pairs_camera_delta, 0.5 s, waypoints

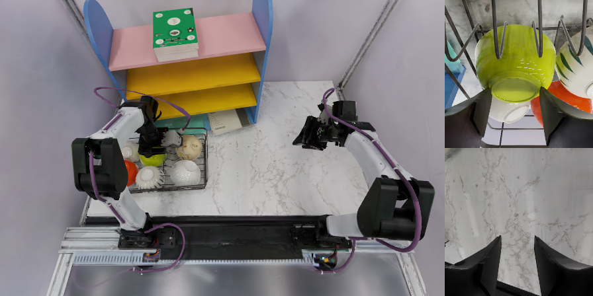R 294 -20 833, -33 -5 94, 90 29 33, 40. L -293 3 896, 2 49 87, 1 87 -49, 59. Camera 859, -3 -50 -87

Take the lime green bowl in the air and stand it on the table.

R: position x=+0 y=+0 z=+0 grip=-1 | L: position x=+1 y=-12 z=-19 rotation rx=-8.7 ry=+0.6 rz=-0.3 grip=-18
